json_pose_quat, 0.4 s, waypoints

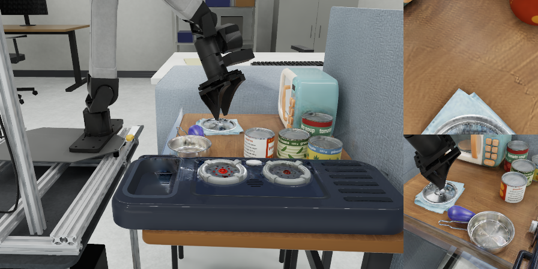R 297 119 42, 39 -29 -88, -63 -77 -3, 34. Camera 307 -750 329, -6 93 -37, 100 7 0
{"arm": {"position": [0.297, 0.119, 0.042], "rotation": [0.072, 0.911, -0.329, 0.239], "gripper": 0.034}}

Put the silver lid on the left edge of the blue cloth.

{"arm": {"position": [0.292, 0.116, 0.026], "rotation": [0.090, 0.915, -0.324, 0.221]}}
